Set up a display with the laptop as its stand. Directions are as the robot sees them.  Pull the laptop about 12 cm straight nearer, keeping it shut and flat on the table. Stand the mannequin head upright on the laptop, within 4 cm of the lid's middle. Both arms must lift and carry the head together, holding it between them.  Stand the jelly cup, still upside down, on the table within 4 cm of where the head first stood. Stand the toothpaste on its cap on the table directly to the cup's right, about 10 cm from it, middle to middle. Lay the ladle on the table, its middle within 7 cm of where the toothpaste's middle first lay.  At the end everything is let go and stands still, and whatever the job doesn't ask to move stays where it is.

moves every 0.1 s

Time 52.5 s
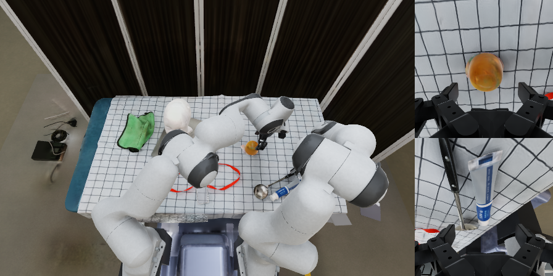C560 R609771348444577468549500413083e584638308 L569774403480598501492499400085e490675333

R491522493500499500469 L498517501
R485533490500499500473 L498526502
R482539490500498500483 L498530504
R484537492501498501493 L500529506
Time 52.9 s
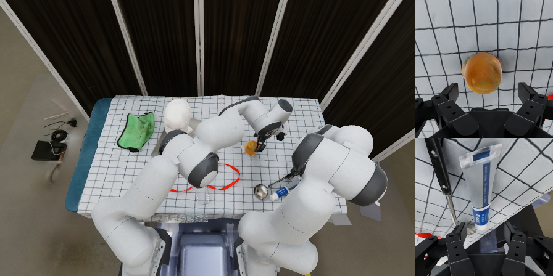C560 R606776345445577468549498413053e584638309 L567777402479598500492499400085e490675333

R486534495 L501527506
R488529498 L502524507
R489525500503500502500 L502522507
R490522501503500502500 L503520507
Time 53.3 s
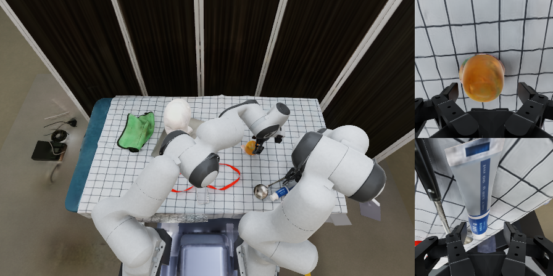C560 R602783342446577466550497413053e585639311 L566783402479598500492498400085e491677334

R493517503503500502500 L503516507
R494516504503500502500 L503514506
R494515504503500502500 L503514506
R494516503503500502500 L503514506
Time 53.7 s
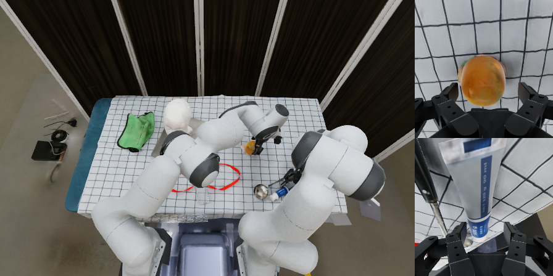C560 R600786341445577466550497413053e585640312 L566786402479598500492498400085e491678335

R493517502 L502516506
R493518502 L502516507
R495516503 L503514507
R496514504 L503511507
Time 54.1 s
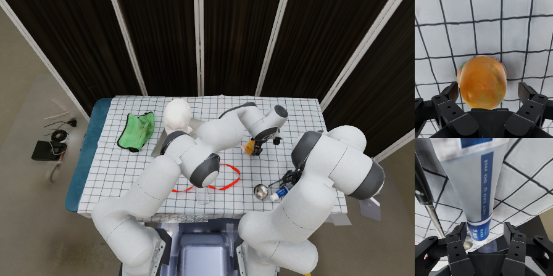C560 R599787340445577466550497413053e585640313 L565788402479598500492498400085e491679335

R498511505 L504509506
R498510506 L504508506
R499509506 L504508506
R499509506 L504508506
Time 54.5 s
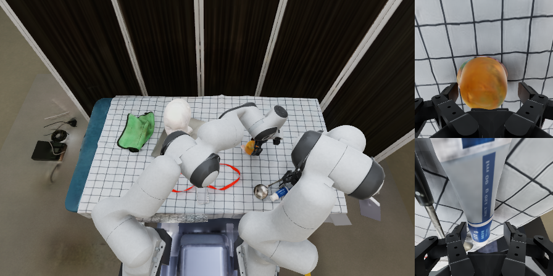C560 R598788340445577467550499413053e585641313 L566788402480598500492499400085e491679335

R499509505 L503507506
R500507503 L503505505
R501504503 L503503504
R502501503 L503500504
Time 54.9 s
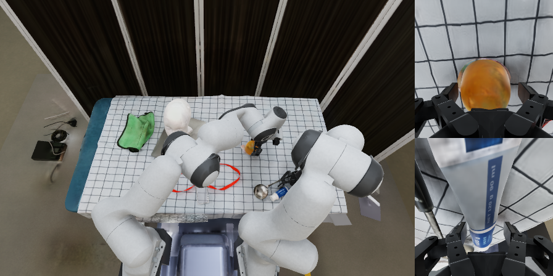C560 R597790341444577468550500413053e586642315 L566790403480598501492499400085e491680335

R503499503 L502499503
R502498502 L502499502
R501498501
hold
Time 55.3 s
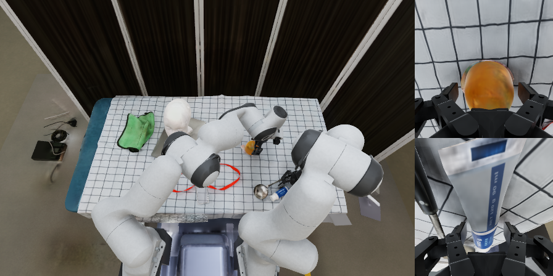C560 R598791342445577468550501413053e586642315 L567790404481598501492500400085e492681336

R500498499
R499499498 L499500498
R499499498 L499499498
R499499499 L499499498
R499499499 L499499498
R499499499 L499499498
R499499499 L499499498
R500499499 L499499498
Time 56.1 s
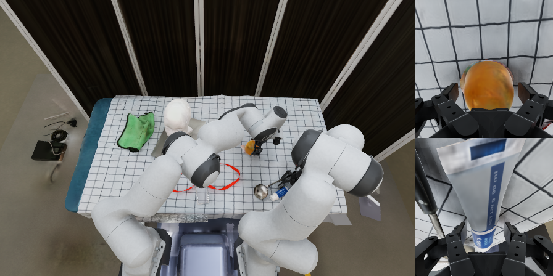C560 R598790341444577468550500413053e586642315 L566790404481598501492500400085e492681336

L500498499
hold
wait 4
R500499500499500500460 L499499500500500500460
R500499500499500500460 L499499500500500500460
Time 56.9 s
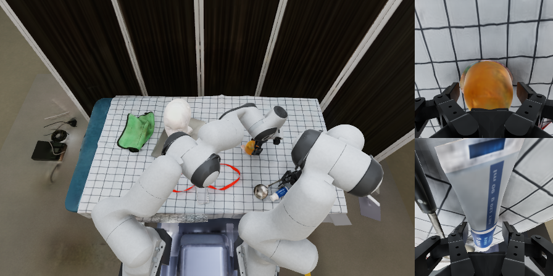C560 R598790341444576468550500413044e586642315 L567790404480598501492499400077e492681336

R500499500500500499460 L499499500500500500460
R501500500500500499461 L499499500500500500460
R500501499500500499470 L499499500500500500460
R500501499500500499471 L499501499500500500460
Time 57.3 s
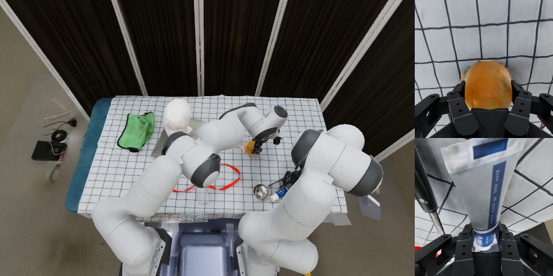C560 R598790342444576468550500413029e586642315 L567790404480598501492499400058e492681336

R500501499500500499471 L499501499500500500460
R500501499500500499471 L499501499500500500460
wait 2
R500487499 L499493499
R500474499 L499486499
R500459500 L496480499
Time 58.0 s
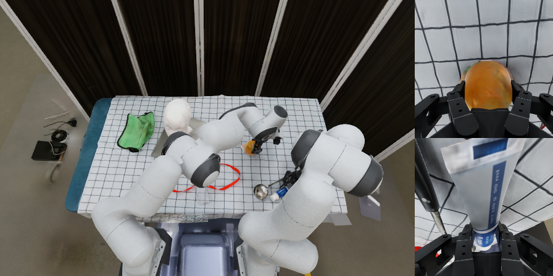C560 R598789342444577468550500413029e585641314 L567789404480598501492499400058e491681335

R499446500500501498490 L493474499
R499451499 L492475499
R498452507502504493490 L485474498
R497456513504507487490 L479475497
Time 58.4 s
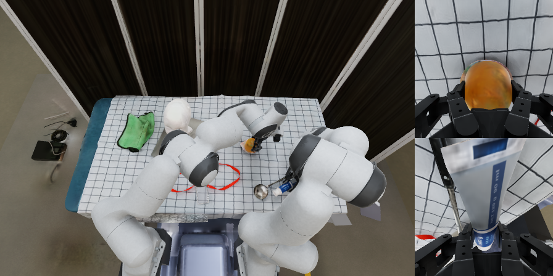C560 R599777345447579470547499412029e581636306 L565784405480598502493500400058e490677335

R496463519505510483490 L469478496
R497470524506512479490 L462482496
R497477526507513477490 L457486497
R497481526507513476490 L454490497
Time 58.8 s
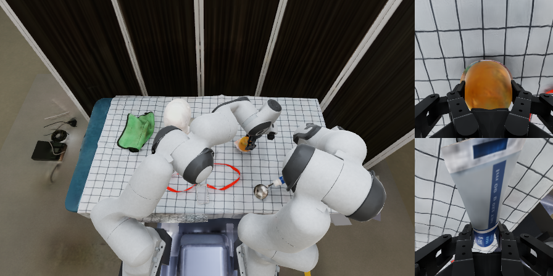C560 R600770354460590480536495407029e574631297 L555780405479598500494499400058e485669334

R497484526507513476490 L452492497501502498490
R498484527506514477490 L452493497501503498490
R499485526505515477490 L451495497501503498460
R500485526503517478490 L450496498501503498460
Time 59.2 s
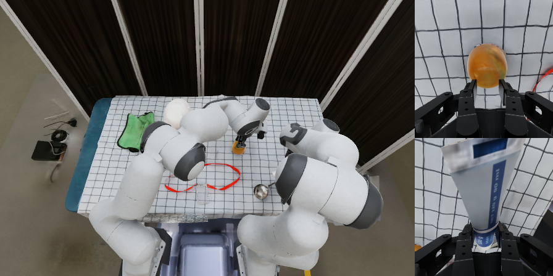C560 R600767363478597488523493403029e569629292 L545779405480598500494499400033e479661333

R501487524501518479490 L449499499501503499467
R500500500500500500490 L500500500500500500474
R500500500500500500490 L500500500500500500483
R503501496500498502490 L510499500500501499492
